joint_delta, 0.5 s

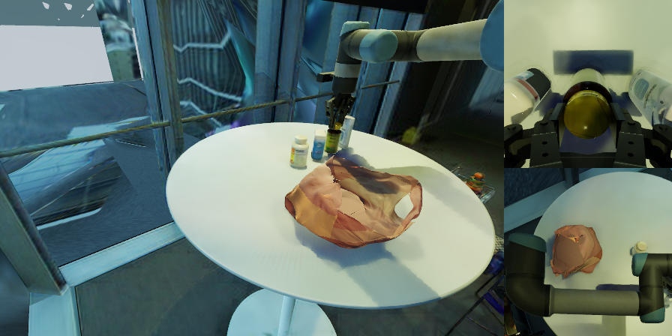R joints -208 -40 48 -98 -90 -26, 780 -262 112, 0 0 -100, -3 -100 0, 37. Camera 307 477 393, 68 -53 -50, -61 -80 2

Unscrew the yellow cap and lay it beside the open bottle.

R500497486518499313463
